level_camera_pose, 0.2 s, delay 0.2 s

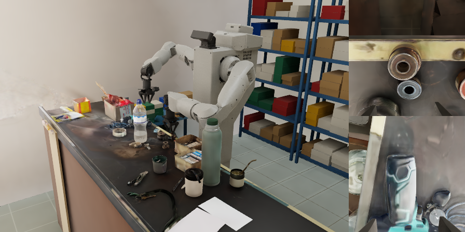R -190 667 2115, 1 97 -24, -68 -17 -72, 49. L -23 786 1881, 2 100 2, 55 1 -83, 44. Camera 844, 0 34 94, 100 0 0
R452667779501597476432483428049 L494696720502600502555501417044

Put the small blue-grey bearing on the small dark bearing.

R452667779501597476432483428050 L493699719500600501550501413045
